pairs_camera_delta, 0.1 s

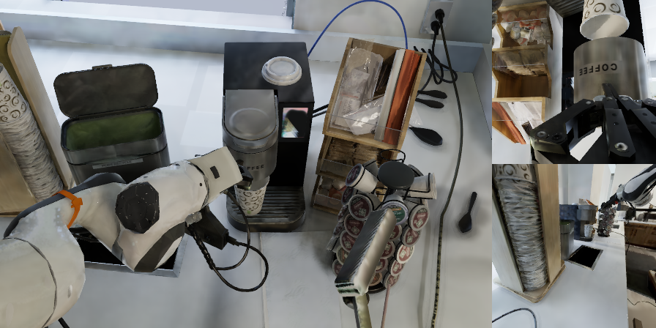R -16 3 1001, 41 -18 90, -88 -35 33, 0. Camera 1039, 0 -67 -75

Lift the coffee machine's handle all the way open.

position x=+5 y=-19 z=+7 rotation rx=+0.4 ry=-0.2 rz=+0.7
